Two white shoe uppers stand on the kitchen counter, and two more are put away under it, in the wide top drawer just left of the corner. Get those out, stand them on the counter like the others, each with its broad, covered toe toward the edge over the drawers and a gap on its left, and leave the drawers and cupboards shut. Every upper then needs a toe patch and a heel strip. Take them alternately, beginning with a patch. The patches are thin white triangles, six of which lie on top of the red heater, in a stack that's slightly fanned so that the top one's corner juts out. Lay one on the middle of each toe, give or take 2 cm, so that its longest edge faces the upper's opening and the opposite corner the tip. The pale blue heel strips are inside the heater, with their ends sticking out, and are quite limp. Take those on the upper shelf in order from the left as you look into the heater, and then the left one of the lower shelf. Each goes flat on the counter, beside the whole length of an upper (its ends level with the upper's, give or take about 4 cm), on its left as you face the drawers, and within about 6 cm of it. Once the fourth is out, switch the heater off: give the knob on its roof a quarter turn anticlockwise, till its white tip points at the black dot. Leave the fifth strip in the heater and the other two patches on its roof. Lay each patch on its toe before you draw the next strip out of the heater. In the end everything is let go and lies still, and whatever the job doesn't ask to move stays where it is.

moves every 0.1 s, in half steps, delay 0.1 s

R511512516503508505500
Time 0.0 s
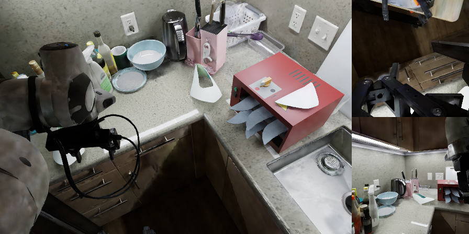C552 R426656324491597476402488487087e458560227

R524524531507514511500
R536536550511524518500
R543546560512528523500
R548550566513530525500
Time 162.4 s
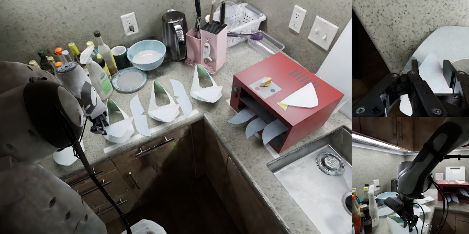C552 R402705387500600500500500600039e430572294

R502496494
R502496494
R502496494
R499496496
R499496496
R499496496
R499496496
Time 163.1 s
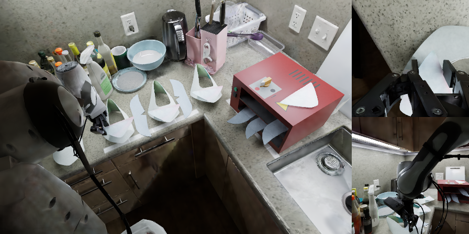C552 R402705387500600499500501600039e430572294

R499498496
R502500494
R502500494
R501502496
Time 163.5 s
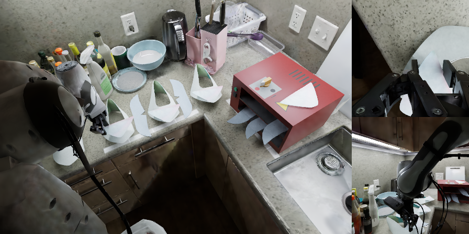C552 R402704387500600499500501600039e430572294

hold
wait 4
R497510503
R495522503
R492532504
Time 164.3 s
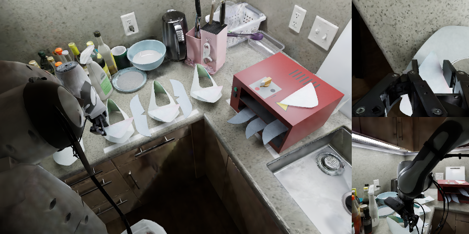C552 R402704386500600499500501600039e430572294

R489542507502498501490
R488538511
R487532513
R489524513
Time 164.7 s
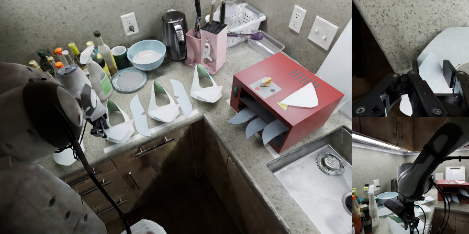C552 R402707385501600498500502600039e430573294

R491516516
R493512515504498501527
R496508511502498501527
R497504510500498500527
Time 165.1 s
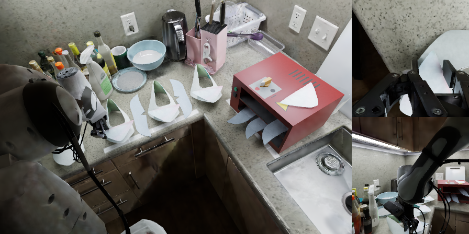C552 R401709386500600500500500600042e429574295

R499500508499498502519
R500500506499500502511
hold
hold
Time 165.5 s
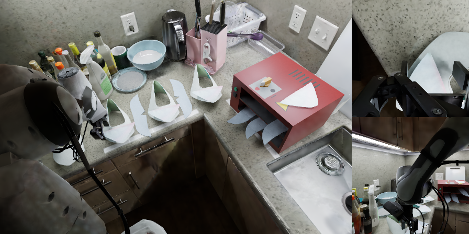C552 R400710387500600500500500600065e428574296

hold
R499498496
R499498496
R501498496
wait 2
R501466496
R501432496
R517396493499498497500
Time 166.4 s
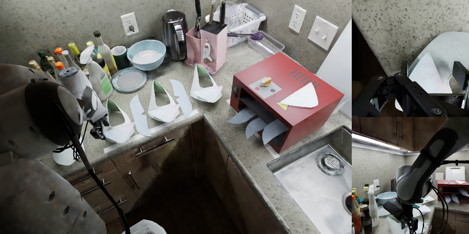C552 R400709388499600500500500600065e429574296

R535370490
R564388483500496494500
R584418475500494494500
R598456469501490492500
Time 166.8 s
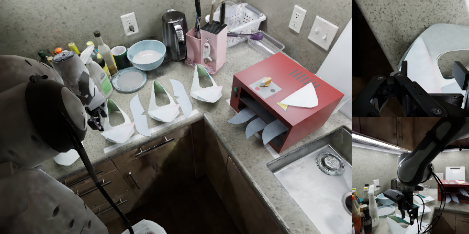C552 R404694389499600500498500600065e434569291

R605482463501488492500
R607494461501488492500
R604496464500488494500
R603492468502486494500
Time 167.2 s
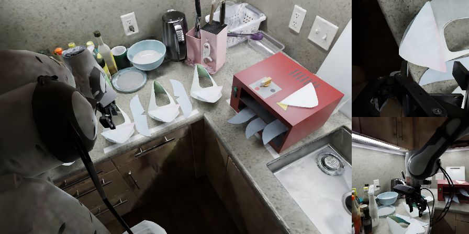C552 R418691386502600500494501600065e440565287

R600490471504486495500
R599490473506486496500
R597490473506486496500
R597492473506486496500
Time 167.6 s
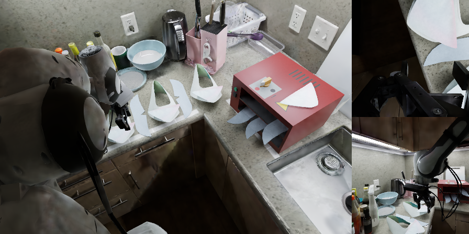C552 R433690384505600499488501599065e445563284

R595492472506486496500
R595492474506486496500
R593492473506486496500
R593492473506486496500
